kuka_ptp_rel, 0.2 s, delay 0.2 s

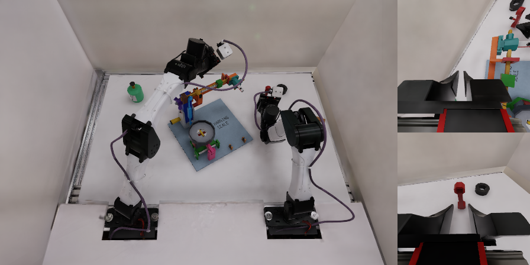R joints 8 128 52 73 19 2, 536 -280 55, 98 -18 -5, -18 -98 -3, 38. L joints -30 128 133 -35 3 36, 545 11 267, 73 -47 -49, -68 -54 -50, 15. Camera -169 41 950, 50 1 -87, -1 -100 -1

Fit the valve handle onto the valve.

R: PTP_REL {A1 -0.29, A2 0.66, A3 1.29, A4 -0.50, A5 -0.21, A6 0.06}
R: GRIP(37.4)
L: GRIP(15.4)
